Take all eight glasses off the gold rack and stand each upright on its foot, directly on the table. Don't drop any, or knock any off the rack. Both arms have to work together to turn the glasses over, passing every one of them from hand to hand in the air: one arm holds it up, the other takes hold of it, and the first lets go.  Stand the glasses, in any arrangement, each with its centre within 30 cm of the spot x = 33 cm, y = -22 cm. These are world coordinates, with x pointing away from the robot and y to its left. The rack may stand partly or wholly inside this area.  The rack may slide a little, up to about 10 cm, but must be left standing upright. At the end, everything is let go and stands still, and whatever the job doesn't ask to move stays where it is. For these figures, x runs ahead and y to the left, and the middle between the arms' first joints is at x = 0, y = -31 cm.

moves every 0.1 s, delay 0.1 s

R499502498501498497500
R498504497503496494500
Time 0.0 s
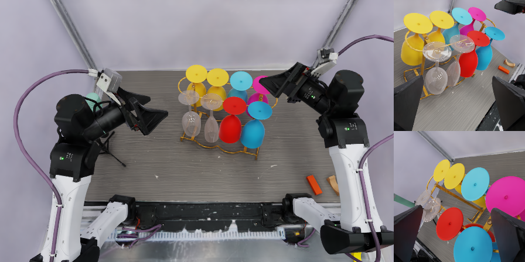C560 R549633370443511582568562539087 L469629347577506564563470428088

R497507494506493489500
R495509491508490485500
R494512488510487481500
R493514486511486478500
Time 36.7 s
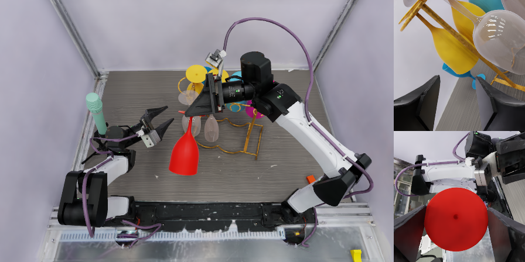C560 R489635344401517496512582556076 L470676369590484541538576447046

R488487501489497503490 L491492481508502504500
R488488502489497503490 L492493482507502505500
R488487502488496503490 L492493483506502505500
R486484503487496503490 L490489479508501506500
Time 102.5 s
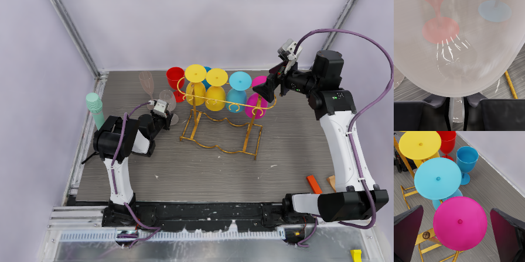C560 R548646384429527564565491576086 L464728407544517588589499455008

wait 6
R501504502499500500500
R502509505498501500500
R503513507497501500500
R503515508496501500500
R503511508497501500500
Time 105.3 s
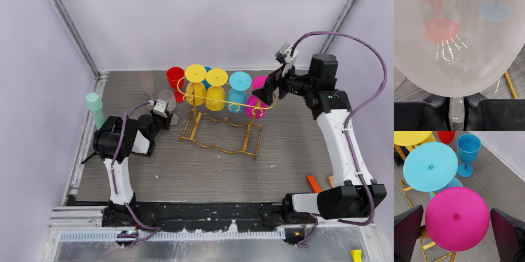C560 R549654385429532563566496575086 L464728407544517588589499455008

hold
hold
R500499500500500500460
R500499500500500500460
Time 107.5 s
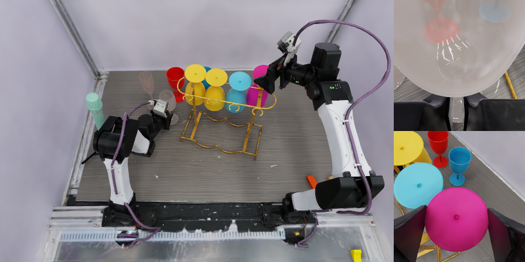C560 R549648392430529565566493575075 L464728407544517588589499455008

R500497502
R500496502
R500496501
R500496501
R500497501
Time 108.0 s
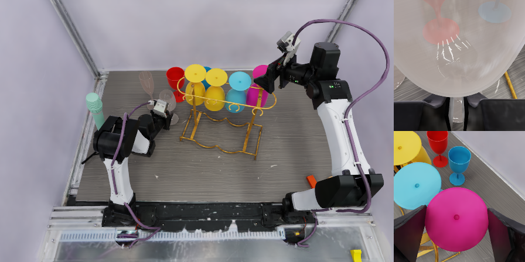C560 R549647392430528565566492574075 L464728407544517588589499455008

hold
hold
hold
hold
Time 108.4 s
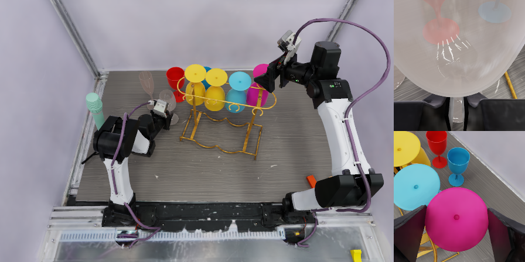C560 R549647392430528566566492574075 L464728407544517588589499455008

hold
hold
R500499503 L500501500499500500539
R501499507500500500490 L500500500499500500539
R503498514 L499499499499500500533
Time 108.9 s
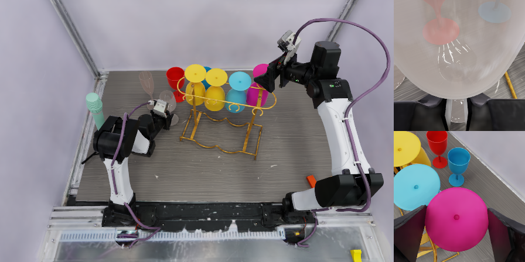C560 R549647393430528565566492575075 L464727407544516588589499455043

R504497518500502500490 L499498498
R503495519502501499490 L496495491
R501492517504499498490 L493493485
R498488515508497496490 L488491476
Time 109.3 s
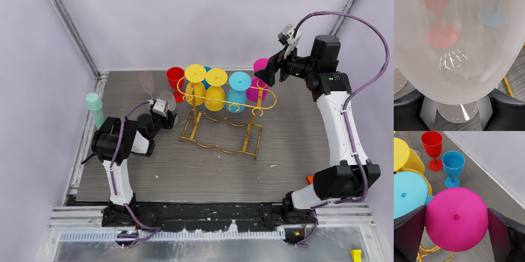C560 R550645399430527566566491574075 L463724406544515588589500455045

R496485513510495495490 L484490472
R491484509512492494490 L481492468497500501500
R487483507514490494490 L479495467495501501500
R482484504515488494490 L485490468493502499500
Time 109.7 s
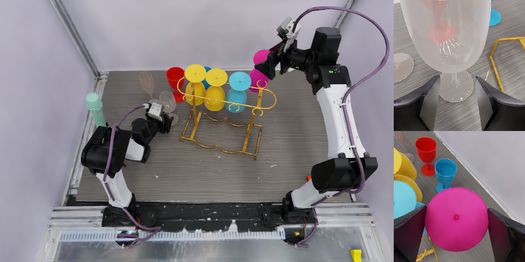C560 R550640403428524565562480576075 L460718396544514589590500456045

R479484502515488494490 L492484468491503496500
R479486500513489495490 L499488473491504495500
R477485498513489496490 L502488475488505492500
R476485497513489496490 L504493477484505489500
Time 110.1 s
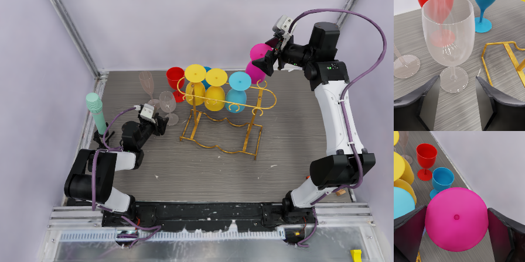C560 R545637404423520560553468579075 L458705389547510588588498453045

R476485498513490496490 L505493477481506488500
R474485497514489496490 L508484479482506486500
R474486496514490497490 L509478482482506485500
R474487495514489497490 L510471486482506484500
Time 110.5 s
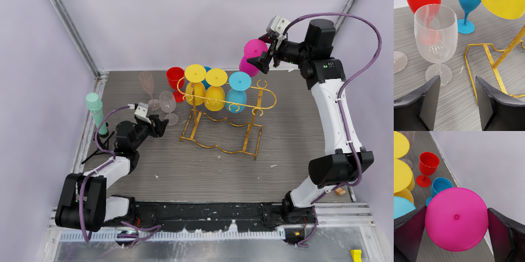C560 R539633403418516554544457579075 L460698382552513584585483450045

R480489496511492497490 L508479490485505487500
R479490496511492497490 L508479490483504488500
R477490495512492497490 L508479489482504488500
R474489494513490497490 L509470488481505487500
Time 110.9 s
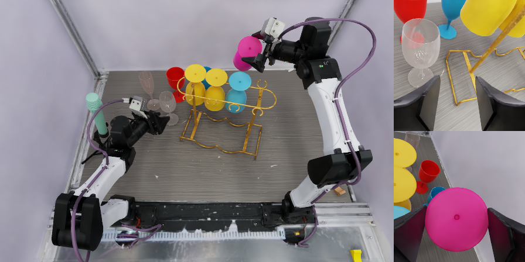C560 R534630402414513549536448578075 L463688378557514581580468449045

R477491494511492498490 L508473491485504489500
R478490494511492498490 L507473490483504489500
R477490494512492498490 L507475490481503489500
R473489492513491498490 L508468488479504488500
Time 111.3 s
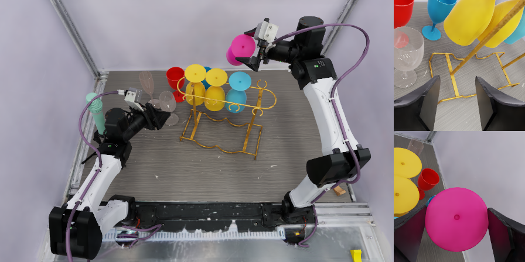C560 R528627400410510543529440575075 L465677375561516578575455451045

R477491493511492499490 L506472490484503490500
R477491493512492499490 L506471490483503490500
R476491492513492499490 L506473491481504489500
R473491491514491499490 L507465492480504488500
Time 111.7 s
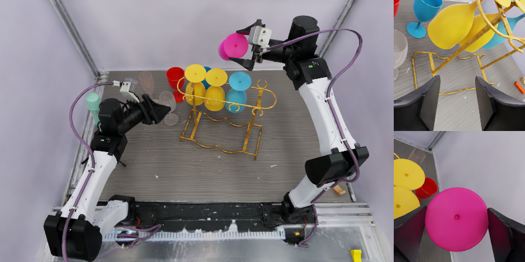C560 R522625398407507536522432570075 L467665372564518575569444455045

R476494492511493499490 L505473495483504490500
R476494492511493499490 L504476498481504490500
R475494492512493499490 L504477500479504489500
R472494491513492499490 L504470502479504487500
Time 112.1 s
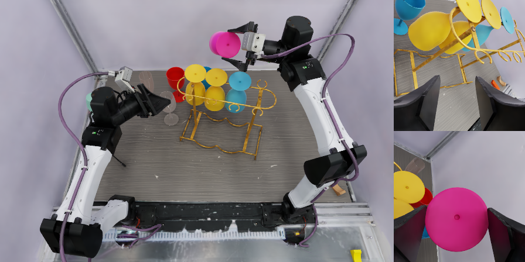C560 R515622395405505529516424564075 L469653371568519571562433459045

R468493488515491500490 L505464504479505485500
R467491486516490500490 L504463505478506484500
R472491487515492500490 L504470507479506485500
R470493487515491500490 L504472511478507484500
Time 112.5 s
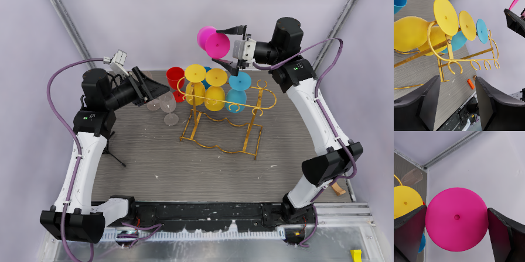C560 R506620391402502520509416554075 L470639372573518566550420466045

R469493486516491501490 L504471514477509482500
R475493489513493501490 L503477513481508485500
R473492487514493502490 L502477517481508483500
R473493486515493502490 L503479517480509482500
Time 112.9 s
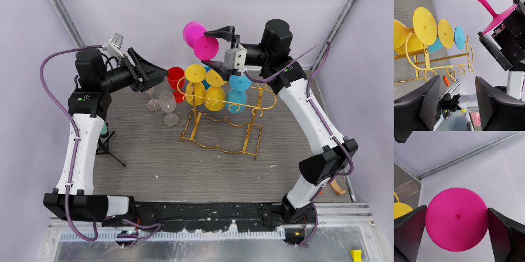C560 R499619388401499511505410544075 L472630376579517559537410476045

R478494489512495502490 L502481515483508485500
R477495488512494502490 L502481518483508485500
R479497490511495502490 L502483516483508486500
R480498492510496502490 L502482516485508486500
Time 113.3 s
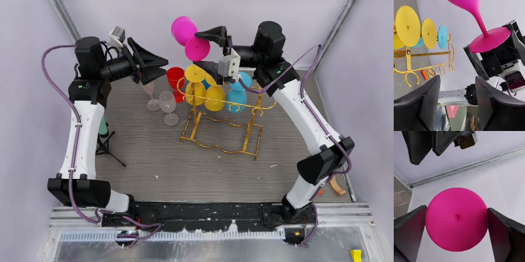C560 R493617384400497504505406533075 L473624381584513552522403488045

R480499492509496501490 L502485516485507487500
R483499492508497501490 L502489515485507488500
R485499493507497501490 L502489513487507489500
R487498493506498502490 L502491512488507490500
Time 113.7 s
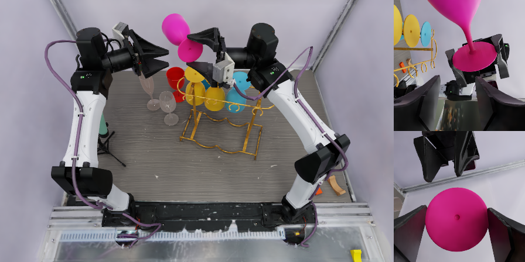C560 R488617382400496499504404526075 L475620384588510546511401500045

R488498494505498502490 L504493510489506491500
R488498495505498501490 L505494509489506492500
R488501495504498501490 L507494508490507492500
R489502497503499501490 L505495508491506494500
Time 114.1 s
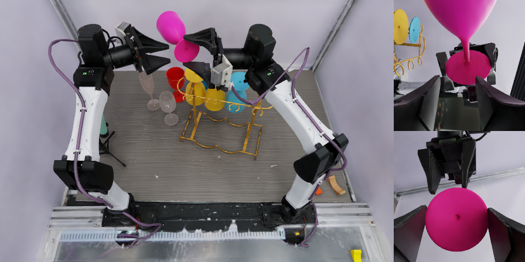C560 R486616380400494496504402521075 L476619385590507543503400509045

R492502497 L504497507494505496500
R494502498 L503499506496504497500
R495503499 L502500505497503498500
R495504499 L502501505498503499500
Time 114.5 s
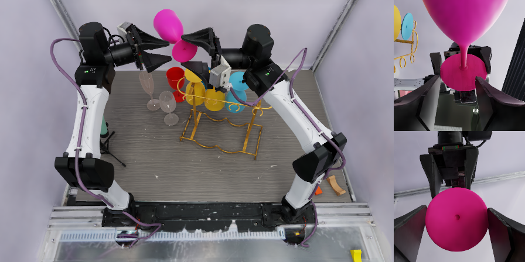C560 R485615380400494494505402519075 L476617386591505541500401512045

R495505499 L502503506497503499500
R495505500 L501503506498503500500
R497504501 L501503504
R499502502 L500502501
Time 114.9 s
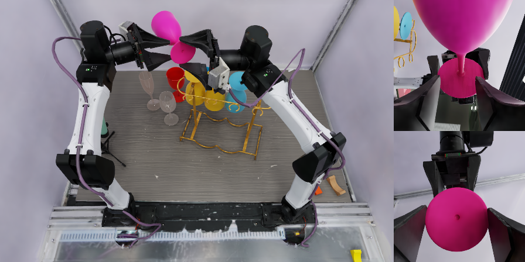C560 R484616379400494493505402519075 L477618388592505538500401514045

R500501503
R500501503 L500500498
hold
hold
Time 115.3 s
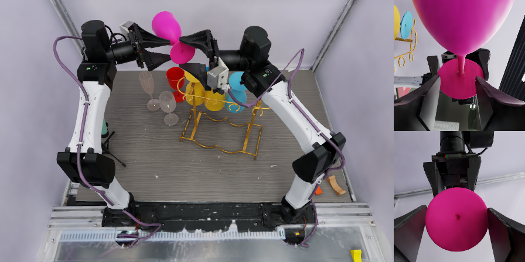C560 R484616379400494495505402519075 L477618387592506538500401515045

hold
hold
hold
L506497502502501500500
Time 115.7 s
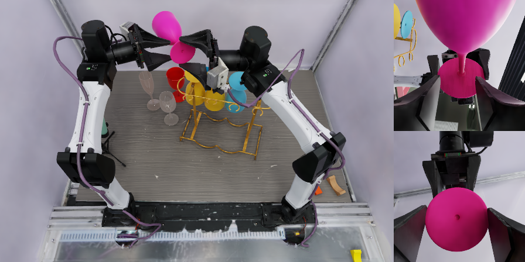C560 R484616380400494495505402519075 L477618387592506538500401515045

L512497504503503500500
L515496505503504500500
L511501508
L508505510500502500500
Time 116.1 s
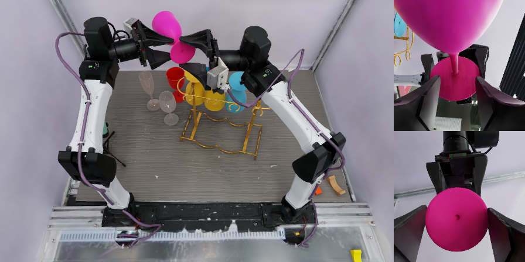C560 R484616380400494495505402519075 L481616387594504534500401512045

L507505509
L509503508501502500500
L510502507
L507502508
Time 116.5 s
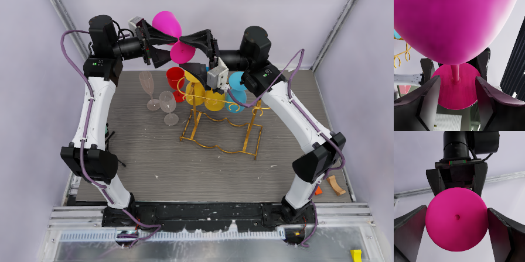C560 R484616380400494495505402519075 L483616388595504532501401512045

L506503508500501500500
L506503508
L505503508
L503505507
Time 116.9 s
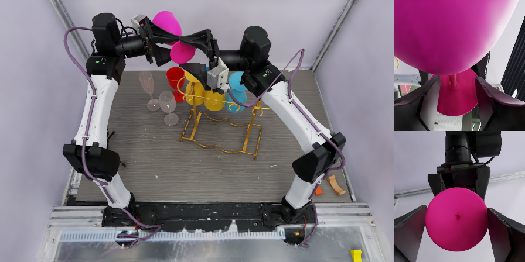C560 R484616380400494495505402519075 L485616388595504530501401511045

L501505507
L500504507
L500504507
L500504507
L500505507
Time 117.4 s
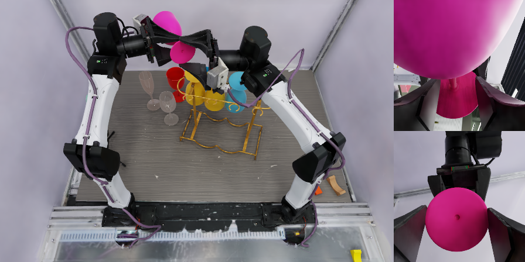C560 R484616380400494495505402519075 L485616389595504530501401511045

L500503505
L500501503
hold
hold
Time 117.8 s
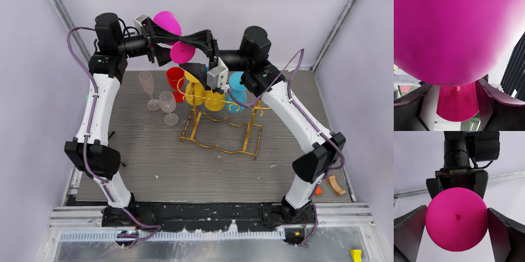C560 R484616380400494495505402519075 L485617390595505530501401512045

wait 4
L500500500501501500460
L500500500501501500460
L500500500501501500468
R500502500 L500499500501500500492
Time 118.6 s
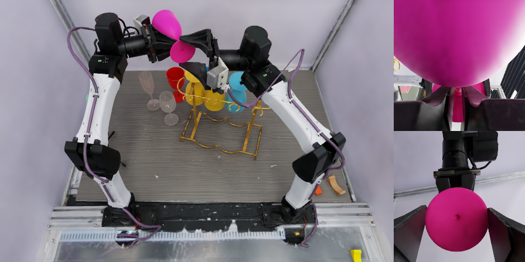C560 R484615380400494495505402518075 L485617390595505530501401512009

R500502500 L500500500501500500492
L500500500501500500492
R500502500499500499514
R500502500499500499513
R500502500499500499512
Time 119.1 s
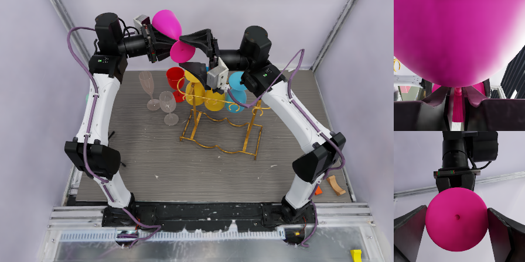C560 R484615380400494495505402518085 L485617390595504530501401511009

hold
hold
hold
hold
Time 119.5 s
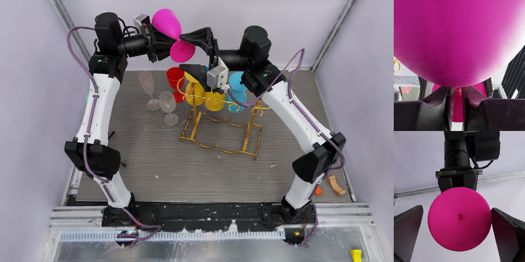C560 R484616380400494495505402519086 L485616390595504530501401511009

R507500497500501500500 L499501502
R515500494500502500500 L498501504
R523501490499503500500 L491509506505495504492
R531498484499504500500 L483516507510490509492
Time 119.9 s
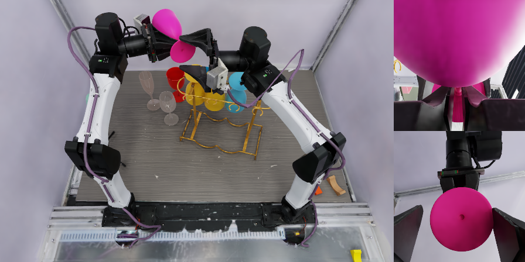C560 R485618379400495496504402520087 L485618390595505530502400510009

R534495482498505500500 L475520501513486514492
R534493484497505500500 L468525494513483517492
R532497488494505500500 L465525482513483520492
R530504493491506499500 L465524474513484523492
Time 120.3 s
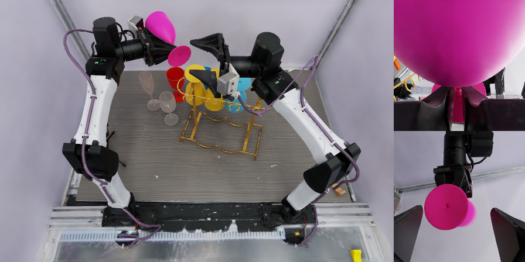C560 R493616374400495500505402521087 L479625392589513543515401499009

R528510497487506498500 L466525469512486524492
R526511498485506497500 L465531470510486525492
R520508498488505498500 L473529479505489519492
R519509499486505498500 L474533480503489519492
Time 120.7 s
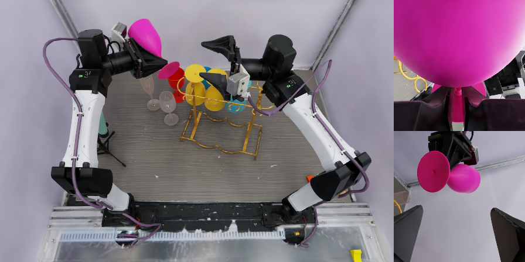C560 R500618374400498505504405530087 L470630383579524557536407489009

R520511500485505498500 L474535481504489520492
R518510501487505498500 L478532484502491516492
R519511501485505498500 L478533483504490518492
R519512501484506498500 L479534484506489519492
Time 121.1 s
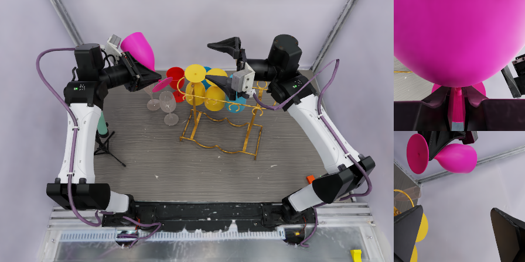C560 R503621375400501508503408540087 L465638379569533564551415489009

R517510500486505499500 L483532488504491516492
R518509501486506499500 L486534493505491516492
R518510501485506499500 L490535500507491517492
R517510501485506499500 L493539502506491516492
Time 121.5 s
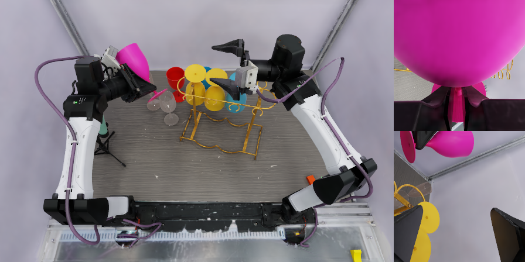C560 R507624376401504511503414550087 L460649376557542571566425491009

R517509502485506499500 L496539506508491515492
R516509502486506499500 L496535512511490515492
R517507502486506499500 L497537515512489515492
R514503501489505500500 L497524513511491511492
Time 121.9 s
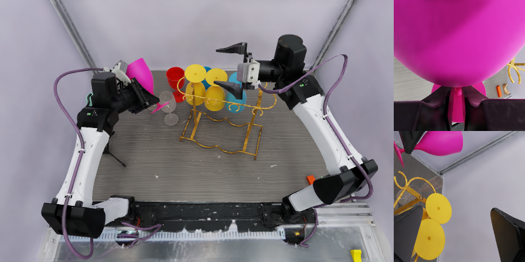C560 R510628377401508515503421561087 L461665376546548575577436494009

R514502501490506500500 L493522514512490510492
R514503502489506500500 L490523514513488510492
R515504503488506500500 L491531512514487510492
R514502503490506500500 L493523509512490508492
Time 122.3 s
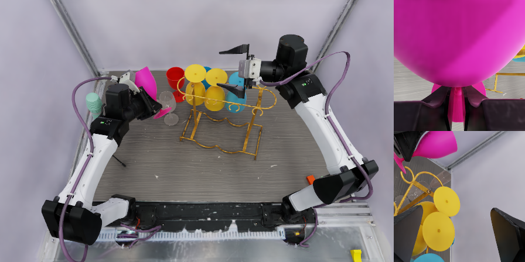C560 R512630378402511518505428569087 L460677378535548581584446496009

R513503504490506500500 L489521511513489508492
R512505504488506500500 L484519512515487508492
R513507506487506500500 L483526510515486509492
R512506506489505500500 L485519508513489506492
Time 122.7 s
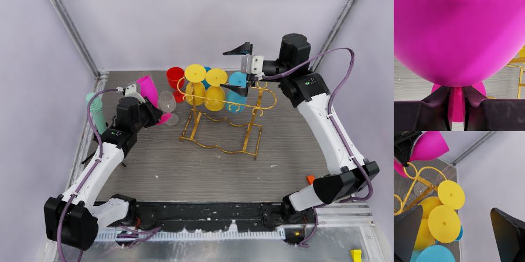C560 R515631378403513520507434575087 L458690379523545586589455500009

R512509508488505500500 L482516511513488507492
R511512509487506500500 L478514514514487507492
R512513509485506500500 L475522514514485509492
R513514509485507500500 L472527516512484511492
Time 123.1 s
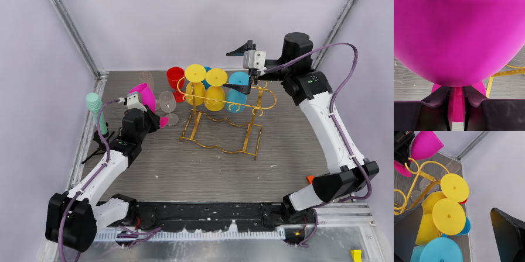C560 R517633380404515522509441580087 L452698381510539591592462506009

R513513509484507500500 L469526519512483512492
R513513509485507500500 L469518520512484511492
R512513509485507500500 L466513522513483511492
R513514509485507500500 L463510524513482511492
